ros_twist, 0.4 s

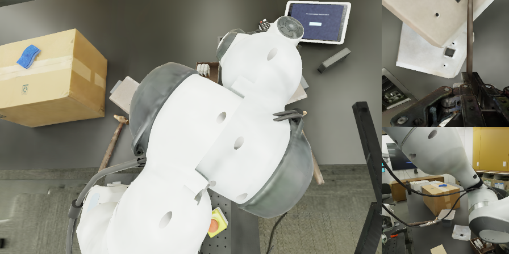R 569 -272 166, 12 22 -97, -88 48 0, 10. Camera 147 -203 954, 28 20 -94, 3 -98 -20

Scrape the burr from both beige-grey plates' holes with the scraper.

twist: {linear: {x: 0.002, y: 0.004, z: -0.001}, angular: {x: 0.02, y: -0.01, z: -0.03}}
gripper: {position: 0.000}
